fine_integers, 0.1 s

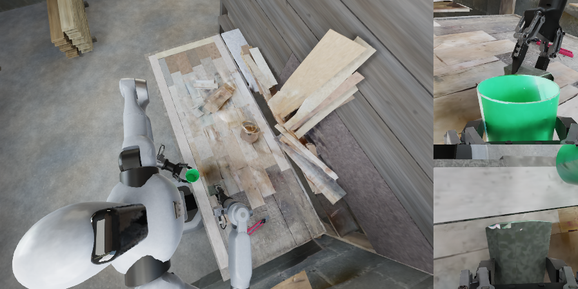R 260 38 46, -28 47 -84, 6 88 47, 55. L 143 147 77, 73 -56 -40, -54 -82 18, 74. Camera 268 19 1044, 7 29 -95, 97 -25 0
26049,3842,4627,139,-27685,-7028,5515,14285,14664,7661,22399,-5199,13741,7421

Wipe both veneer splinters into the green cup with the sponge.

26516,2703,4595,29,-27705,-7043,1540,18620,14778,7326,22355,-4639,15699,3346
